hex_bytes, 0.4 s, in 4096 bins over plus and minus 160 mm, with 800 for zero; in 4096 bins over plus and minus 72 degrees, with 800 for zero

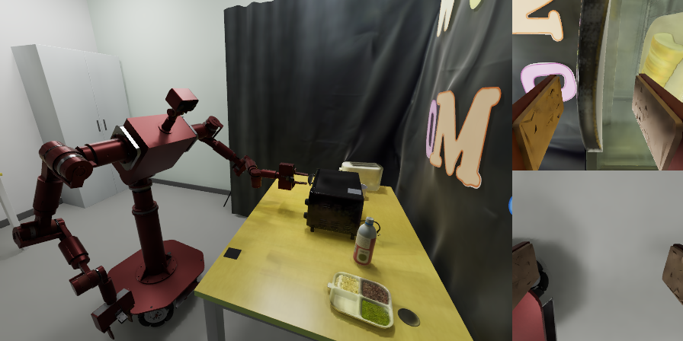R -581 960 663, 10 99 -6, -45 -1 -89, 74. L 262 449 1098, 94 1 -35, -2 100 -4, 41. Base. Camera 641, 0 34 94, 100 0 0

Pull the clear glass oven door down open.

8047FD8008008008000007B47CC969811803846BA9800800801
